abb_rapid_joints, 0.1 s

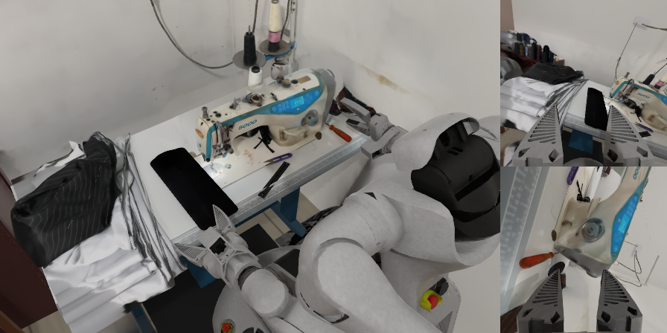R joints -121 -49 12 -118 -61 -19 -12, 502 -418 124, 99 0 -11, 11 34 93, 98. L joints 142 -18 -10 -168 -17 32 -11, 352 261 178, 93 0 -37, 12 -94 31, 119. Camera -185 477 1000, 56 -39 -73, -58 -81 -1
T_ROB_R: MoveAbsJ [-121.4,-49.0,12.2,-118.1,-61.3,-18.7,-11.7], vmax, fine, tool0;
T_ROB_R: g_MoveTo 97.9;
T_ROB_L: MoveAbsJ [141.9,-18.0,-9.8,-168.3,-17.4,31.6,-11.4], vmax, fine, tool0;
T_ROB_L: g_MoveTo 118.9;

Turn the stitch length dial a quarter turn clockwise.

T_ROB_R: MoveAbsJ [-119.9,-47.3,5.5,-118.6,-69.9,-25.2,-12.5], vmax, fine, tool0;
T_ROB_R: g_MoveTo 92.6;
T_ROB_L: g_MoveTo 118.8;
